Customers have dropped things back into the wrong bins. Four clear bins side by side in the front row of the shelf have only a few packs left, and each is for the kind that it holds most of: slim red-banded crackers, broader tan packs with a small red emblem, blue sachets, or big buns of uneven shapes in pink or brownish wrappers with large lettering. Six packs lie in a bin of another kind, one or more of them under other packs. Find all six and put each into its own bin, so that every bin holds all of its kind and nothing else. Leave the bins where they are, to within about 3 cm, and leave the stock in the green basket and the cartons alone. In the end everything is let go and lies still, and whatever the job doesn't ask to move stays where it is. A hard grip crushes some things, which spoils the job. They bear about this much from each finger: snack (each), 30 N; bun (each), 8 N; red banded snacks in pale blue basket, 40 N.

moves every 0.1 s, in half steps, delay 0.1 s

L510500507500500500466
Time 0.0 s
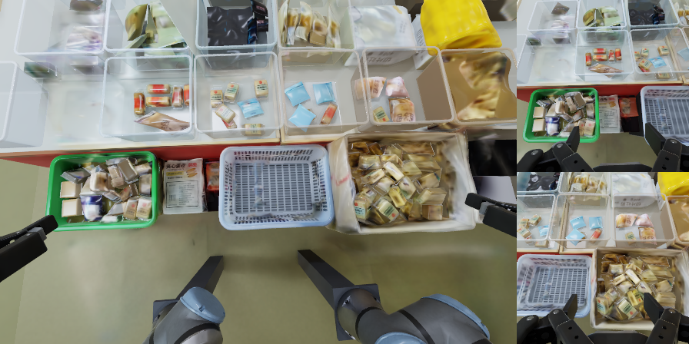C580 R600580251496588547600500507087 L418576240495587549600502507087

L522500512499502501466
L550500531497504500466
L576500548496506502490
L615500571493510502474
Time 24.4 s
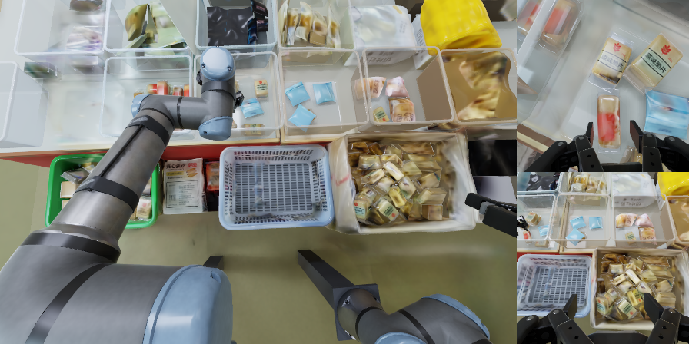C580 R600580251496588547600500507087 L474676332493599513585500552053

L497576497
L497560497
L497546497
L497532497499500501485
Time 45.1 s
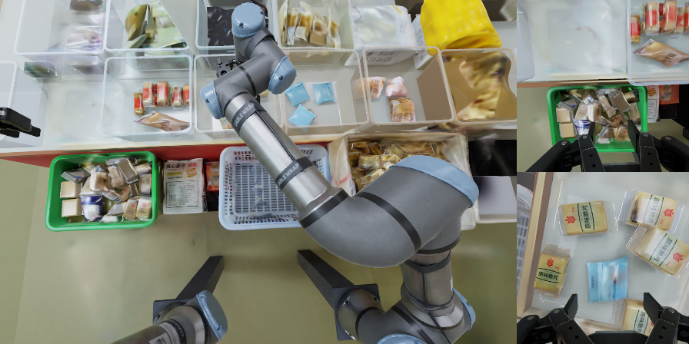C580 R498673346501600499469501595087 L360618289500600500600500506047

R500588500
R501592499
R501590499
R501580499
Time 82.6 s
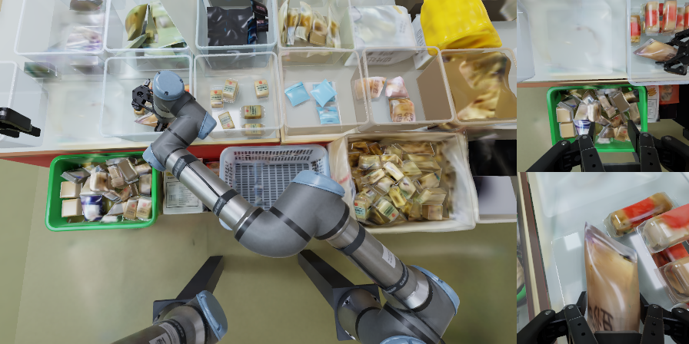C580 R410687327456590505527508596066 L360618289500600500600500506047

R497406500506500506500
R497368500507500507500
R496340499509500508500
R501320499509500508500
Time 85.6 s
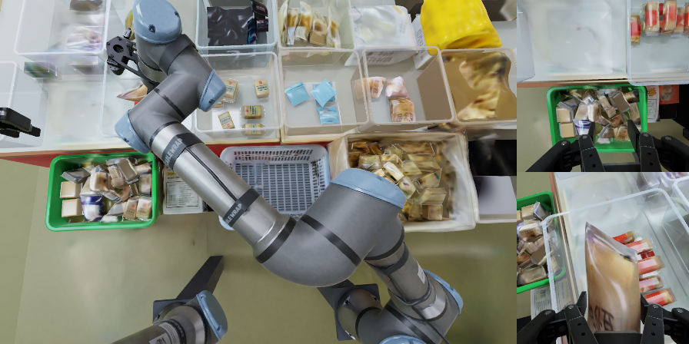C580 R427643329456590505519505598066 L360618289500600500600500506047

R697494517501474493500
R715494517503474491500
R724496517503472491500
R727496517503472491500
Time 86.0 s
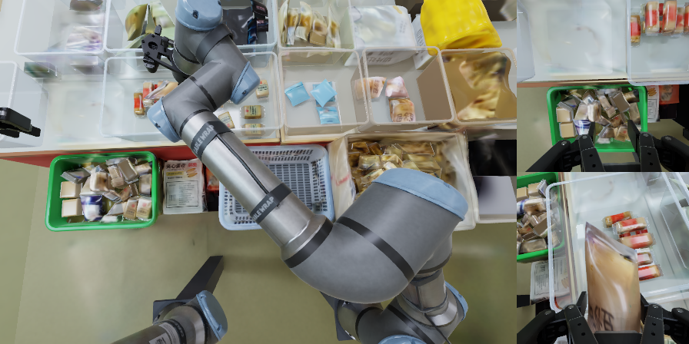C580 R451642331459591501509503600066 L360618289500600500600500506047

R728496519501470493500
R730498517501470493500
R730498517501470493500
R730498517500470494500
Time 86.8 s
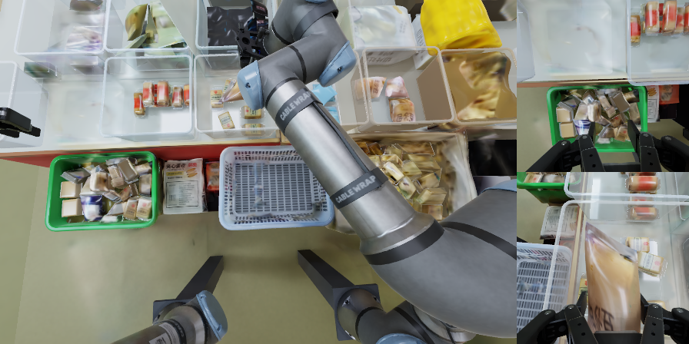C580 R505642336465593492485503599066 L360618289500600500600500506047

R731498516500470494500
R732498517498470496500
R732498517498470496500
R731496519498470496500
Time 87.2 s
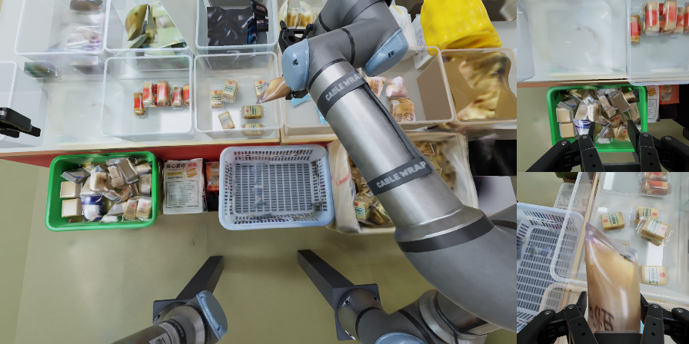C580 R533643338469594487473504596066 L360618289500600500600500506047

R731496519498470496500
R731500519498470496500
R730502517497470497500
R730502517497470497500
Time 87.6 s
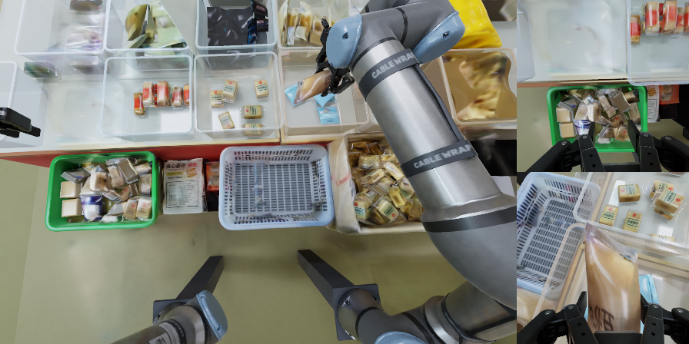C580 R560642341472595483461505592066 L360618289500600500600500506047

R730502517497470497500
R731502519497470497500
R731502519497470497500
R732502517496470499500
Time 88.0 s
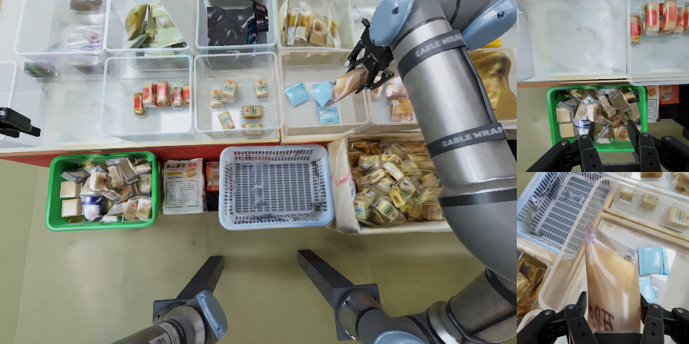C580 R587642343475595479450506586066 L360618289500600500600500506047

R722504516496470499500
R715508515496472499500
R686534511496476499500
R657560509497480500500
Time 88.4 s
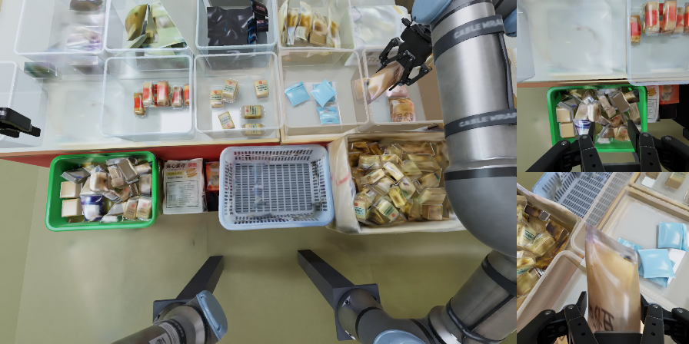C580 R611642346478594475441507580066 L360618289500600500600500506047

R613600506497486500500
R576632504497490500500
R545654502499494501500
R525666499
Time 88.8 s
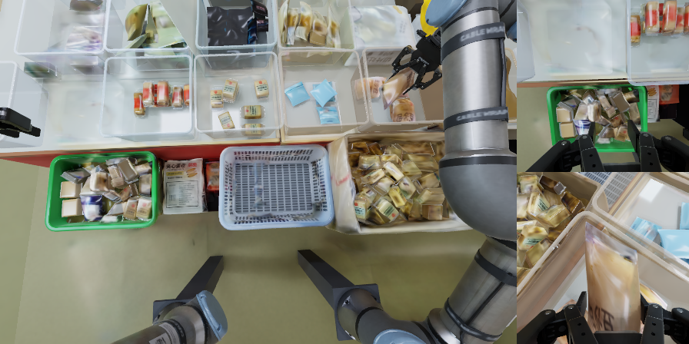C580 R626654347480594473435508576066 L360618289500600500600500506047

R513662498
R508652497
R504630496
R503612497
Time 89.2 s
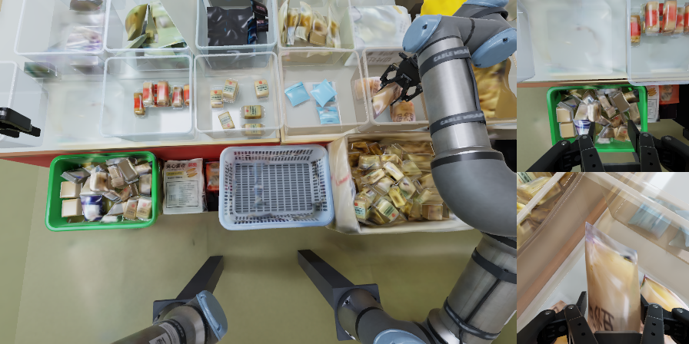C580 R628673347480594473435508575066 L360618289500600500600500506047

R503584497
R501564499
R501542499499500499508
R501526499499500499508
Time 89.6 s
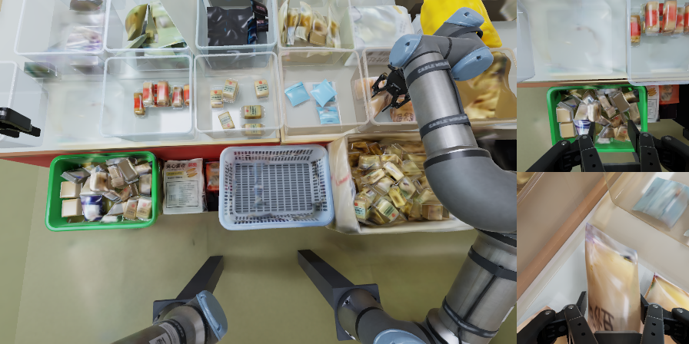C580 R628682347480594473435508575066 L360618289500600500600500506047

R501516499499500499508
R501508499500500500508
R501506499
R501504499
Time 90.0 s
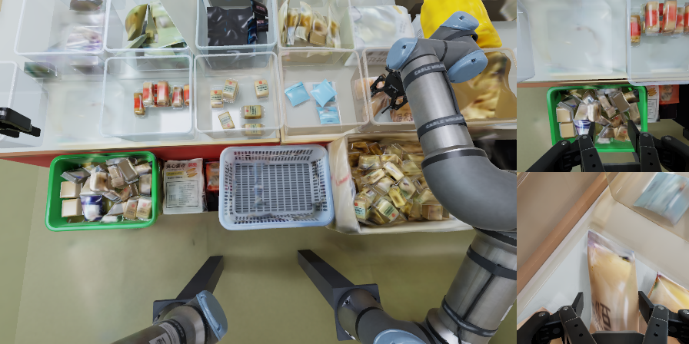C580 R628684347480594472435508575074 L360618289500600500600500506047

hold
hold
hold
hold
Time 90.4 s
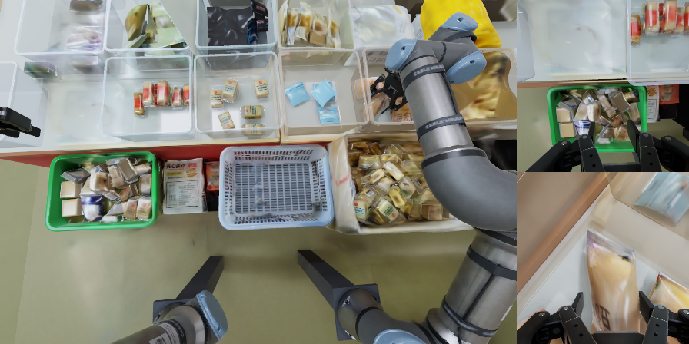C580 R628684346480594472435508575074 L360618289500600500600500506047

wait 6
R500486500
R500476500
R500444500
R500416497
R504378482504500496514
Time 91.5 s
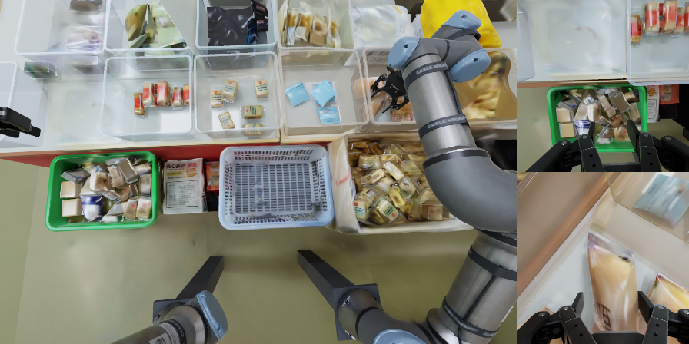C580 R628680346480594472435508575074 L360618289500600500600500506047

R506348464507500493514
R514328428515500487514
R520318395522500482514
R528312358529500478506
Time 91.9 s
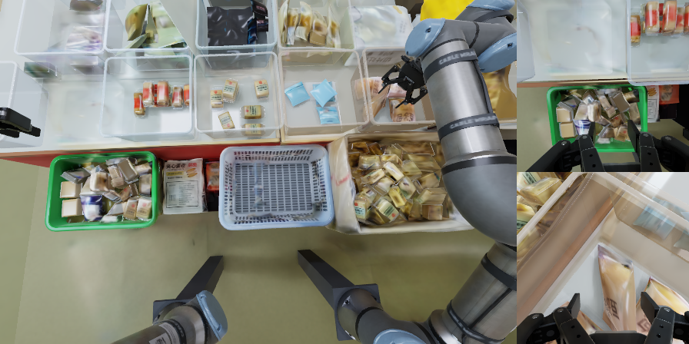C580 R629662341483596476435507576087 L360618289500600500600500506047

R534312331536500474500
R534330328536500474500
R531348334535500475500
R525390366528500480500
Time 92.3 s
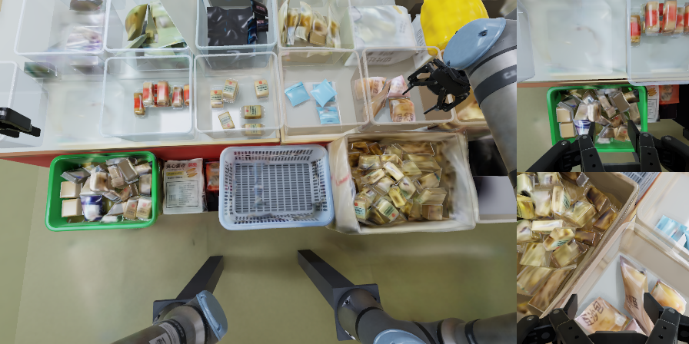C580 R633639322493599490435503576087 L360618289500600500600500506047

R519426396522500485500
R513460435514500491500
R508480460508500494500
R504492479
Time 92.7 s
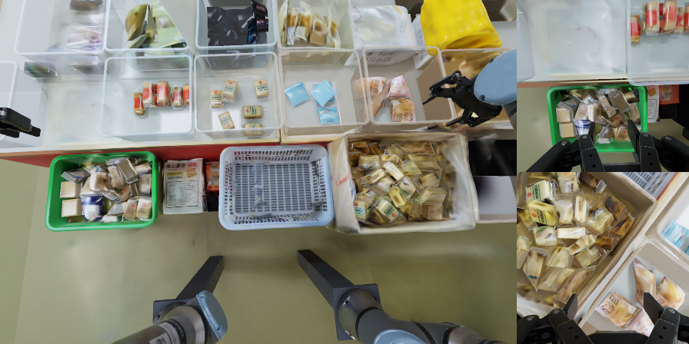C580 R635630311499600499435500576087 L360618289500600500600500506047

R501498490
hold
hold
hold
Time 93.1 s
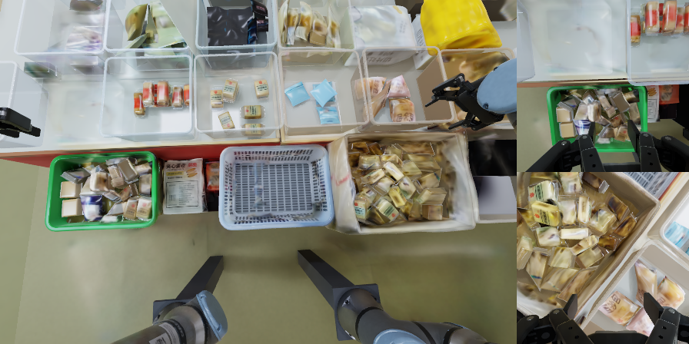C580 R636630309500600500435500576087 L360618289500600500600500506047

hold
hold
hold
hold
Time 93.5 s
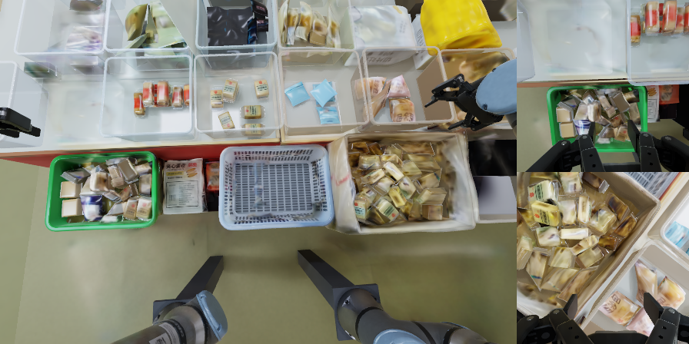C580 R636630309500600500435500576087 L360618289500600500600500506047

hold
hold
hold
hold
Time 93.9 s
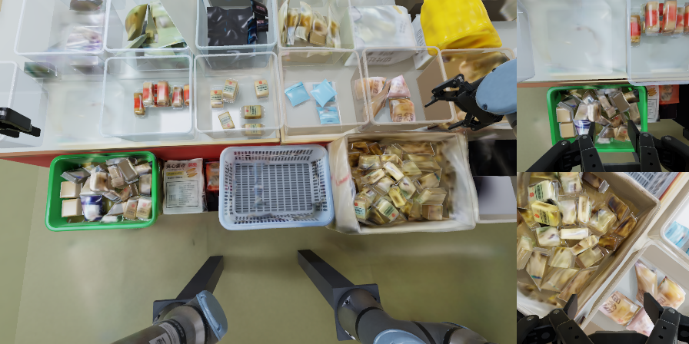C580 R636630309500600500435500576087 L360618289500600500600500506047

hold
hold
hold
hold
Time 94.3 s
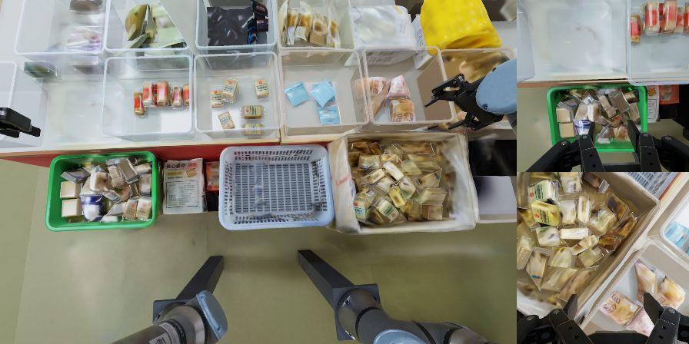C580 R636630310500600500435500576087 L360618289500600500600500506047

done
